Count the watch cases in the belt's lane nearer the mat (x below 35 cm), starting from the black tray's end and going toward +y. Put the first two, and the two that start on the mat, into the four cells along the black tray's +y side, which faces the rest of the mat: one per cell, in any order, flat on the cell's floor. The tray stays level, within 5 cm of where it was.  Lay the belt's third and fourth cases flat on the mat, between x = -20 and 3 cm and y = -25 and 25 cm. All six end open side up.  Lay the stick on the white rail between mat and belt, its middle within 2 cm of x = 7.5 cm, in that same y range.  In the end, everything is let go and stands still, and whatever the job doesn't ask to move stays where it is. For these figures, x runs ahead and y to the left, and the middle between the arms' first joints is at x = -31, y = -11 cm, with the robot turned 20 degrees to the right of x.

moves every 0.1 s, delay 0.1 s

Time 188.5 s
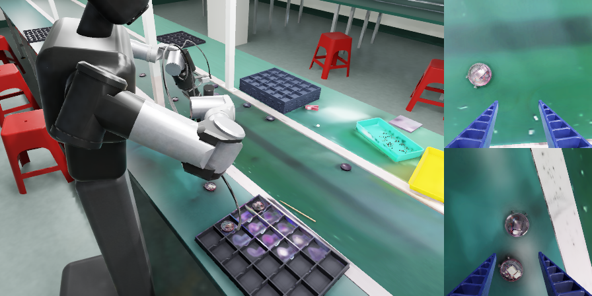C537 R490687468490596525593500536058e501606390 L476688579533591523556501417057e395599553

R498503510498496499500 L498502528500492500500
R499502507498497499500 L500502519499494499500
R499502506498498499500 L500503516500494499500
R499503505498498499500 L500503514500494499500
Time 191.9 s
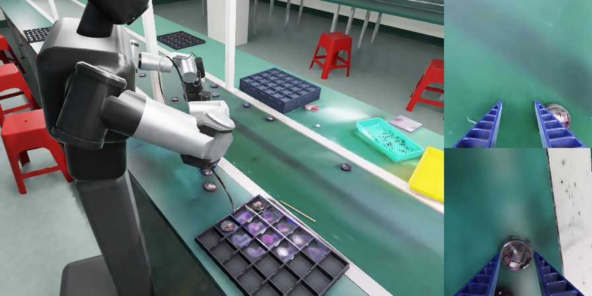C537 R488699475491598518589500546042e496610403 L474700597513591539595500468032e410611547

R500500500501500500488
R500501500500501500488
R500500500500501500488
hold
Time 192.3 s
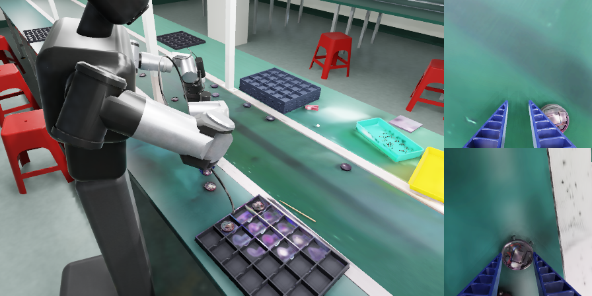C537 R488699475491598518589500545042e496610403 L475700597513591539595500468030e410611548

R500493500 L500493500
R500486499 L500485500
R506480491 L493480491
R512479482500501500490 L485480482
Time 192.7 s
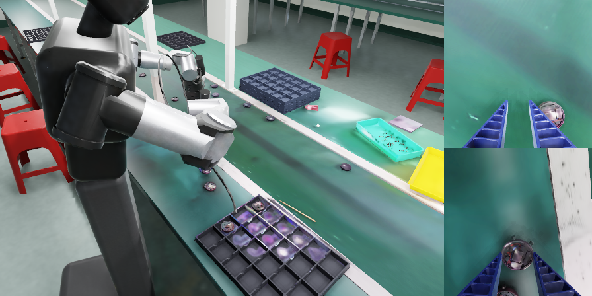C537 R488695473490598518589500546042e498608400 L474694596513591539595500469030e407609549

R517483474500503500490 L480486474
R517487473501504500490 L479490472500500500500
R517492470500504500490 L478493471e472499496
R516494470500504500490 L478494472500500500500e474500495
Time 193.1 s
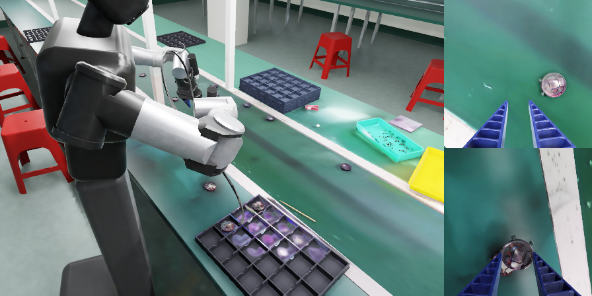C537 R496689462492598519591500541042e502604389 L466690585513591539595500469030e396606549

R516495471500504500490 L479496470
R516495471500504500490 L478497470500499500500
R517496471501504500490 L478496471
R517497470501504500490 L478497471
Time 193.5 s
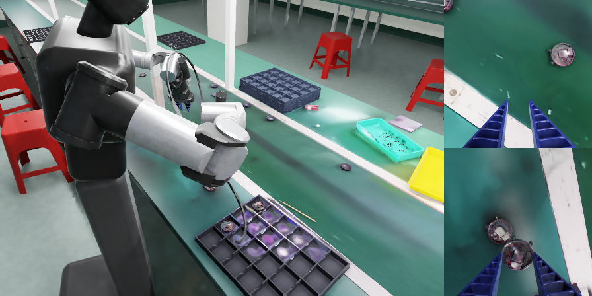C537 R503688449493598519593500536042e503601376 L457688573513591539596499471030e387606547

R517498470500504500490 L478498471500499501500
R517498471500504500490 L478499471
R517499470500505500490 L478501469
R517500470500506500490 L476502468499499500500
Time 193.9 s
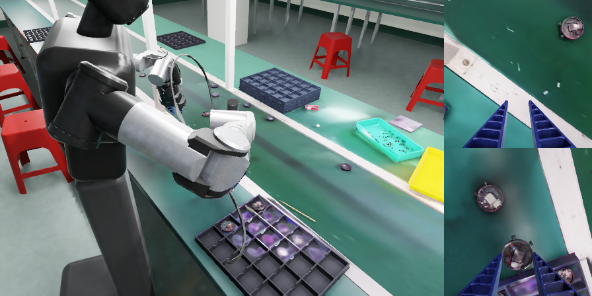C537 R510687436494598519595500530042e502598365 L449687562512591540596500472030e380605544

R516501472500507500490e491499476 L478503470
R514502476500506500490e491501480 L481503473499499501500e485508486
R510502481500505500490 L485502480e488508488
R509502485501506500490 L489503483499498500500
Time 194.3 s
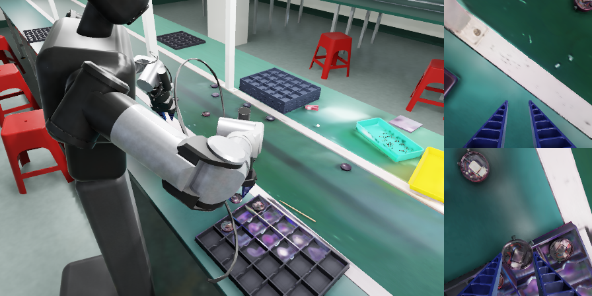C537 R516688426496598520597500522042e499597357 L441688552511591540597500474030e374607540

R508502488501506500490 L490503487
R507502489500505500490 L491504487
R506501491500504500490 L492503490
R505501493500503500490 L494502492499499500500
